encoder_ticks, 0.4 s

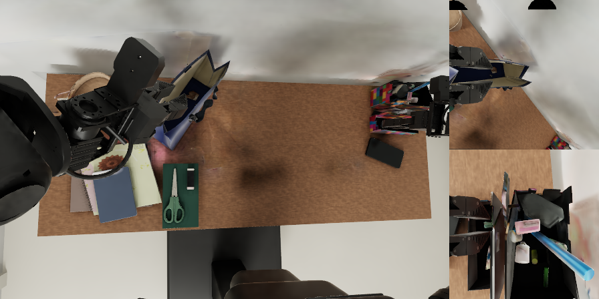R joints -86 -68 93 -65 -103 72 -10, 457 -526 37, 10 -1 -100, -7 -100 0, 24. L joints 56 107 90 -111 119 77 12, 450 226 329, 44 -37 -82, -64 -77 0, 23. Camera 301 204 848, 7 -16 -99, -1 -99 16
1065,1279,3107,1310,872,2863,1935,24,2689,3265,3071,784,3403,2921,2179,23

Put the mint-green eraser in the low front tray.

999,1231,3077,1266,803,2947,1849,23,2689,3265,3071,784,3403,2921,2179,25
